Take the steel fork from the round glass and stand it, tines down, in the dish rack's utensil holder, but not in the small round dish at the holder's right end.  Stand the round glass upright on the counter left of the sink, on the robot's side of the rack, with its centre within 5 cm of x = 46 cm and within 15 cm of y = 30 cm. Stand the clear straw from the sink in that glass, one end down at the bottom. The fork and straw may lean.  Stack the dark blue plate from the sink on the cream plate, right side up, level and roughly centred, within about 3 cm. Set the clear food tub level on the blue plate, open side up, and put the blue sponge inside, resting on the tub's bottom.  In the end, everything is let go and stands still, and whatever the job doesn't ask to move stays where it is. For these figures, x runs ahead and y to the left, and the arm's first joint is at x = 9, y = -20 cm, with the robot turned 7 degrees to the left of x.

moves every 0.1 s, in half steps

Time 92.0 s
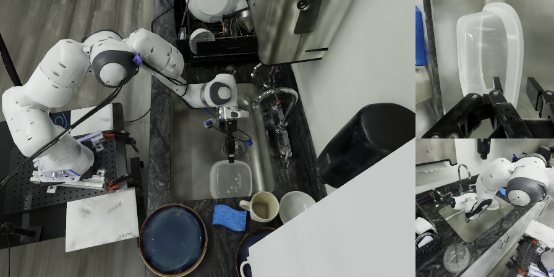C563 R522756355508552415496586551035e428644392

R479440449477504500500
R479448449477504500500
R476454445477504500500
R500500500500500500500
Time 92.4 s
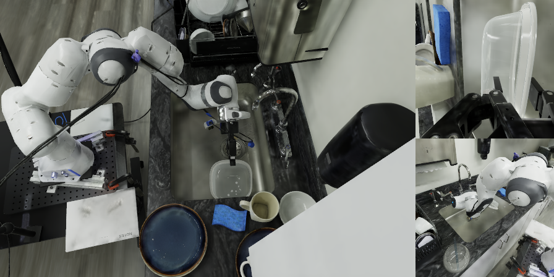C563 R523749348507543410497590543035e427644393

R500500500500500500500
R500512513
R500512513
R498504511506500501511
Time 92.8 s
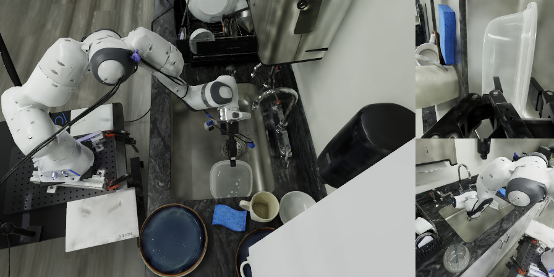C563 R523749348507542410497591542037e427644393

R497498510506502501511
R498488504503502500510
R497478502500500500500
R494472499496500501500
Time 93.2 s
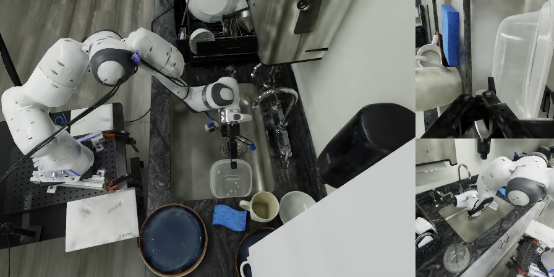C563 R524747344506541409497591541048e427644392

R493466498492500499500
R491462494489500498500
R488460494487500500500
R486466498486498498482
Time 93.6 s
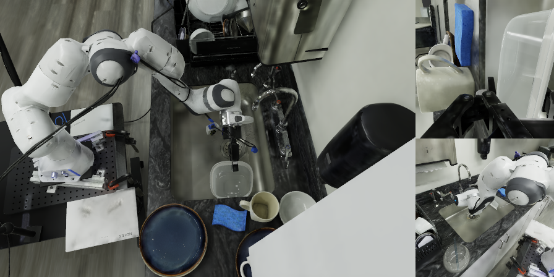C563 R525743340506536407497593536046e428644392

R484474502486498498482
R481486512489498498471
R480496517493500498481
R481488524496500498470
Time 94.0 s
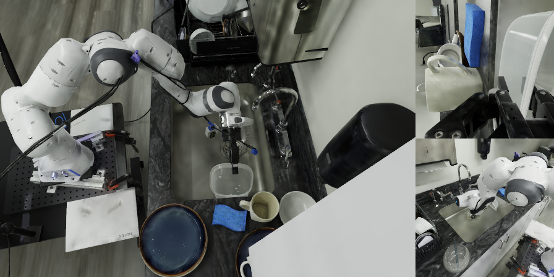C563 R524741337506530405496595530020e428644392

R483482528499500496476
R482484539508500497484
R477480543510500497490
R460454550524500492490
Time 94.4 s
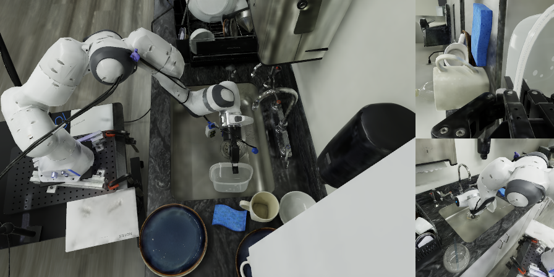C563 R525739337507529404497596528009e426642393

R441430558537500489490
R425412557551500491490
R411402552560500492490
R404404545564500499490
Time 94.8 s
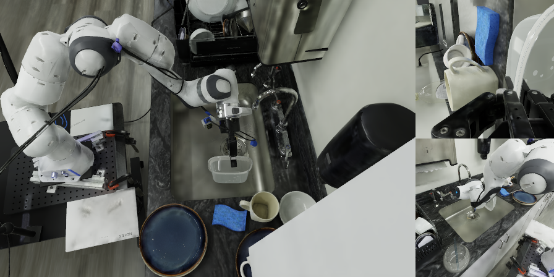C563 R522727340509543410501590543009e419628388

R400412541567498502490
R402418537569498505490
R405422537569496505490
R422446539554496505490
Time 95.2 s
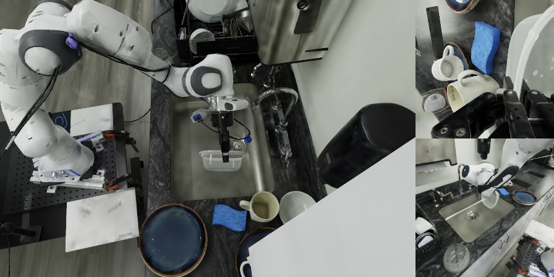C563 R513714339508565424500576565009e407610376

R439470542537496502490
R454494545524496502490
R463512548517498502490
R472516546514498502490
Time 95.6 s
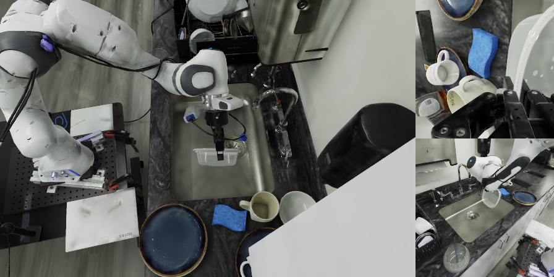C563 R509711340508571430498570571009e400605371

R477512543513500500490
R481502532510500500490
R487494520507500500490
R492492509
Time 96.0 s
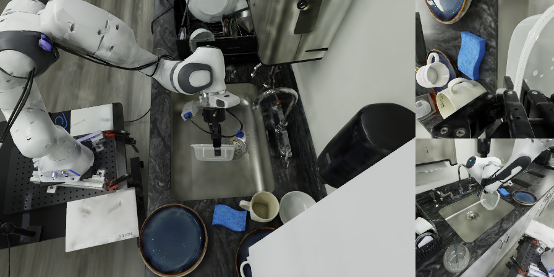C563 R507712345508574433498567574009e399604371

R496494501
hold
hold
R503504498
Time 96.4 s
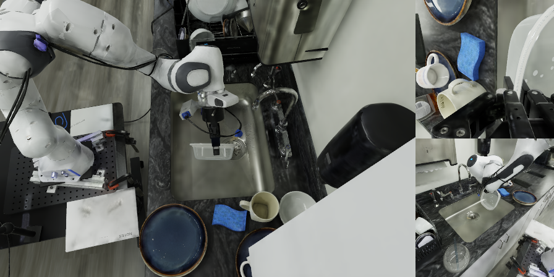C563 R506711345508575434498566575009e397603370

R504504499
R504502499
R504502499
R504502499
R504502499
R504502499
R488496484508512491490
R471490472518522484490
R454482459526532478491
R439474453531536474490
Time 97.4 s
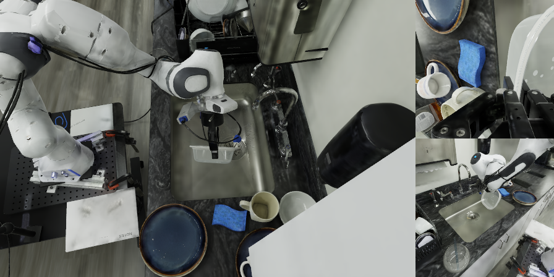C563 R504711341507578438509561579009e395602367

R429468453534538472490
R425468457537538472490
R423468461537540472490
R422470464537540472490
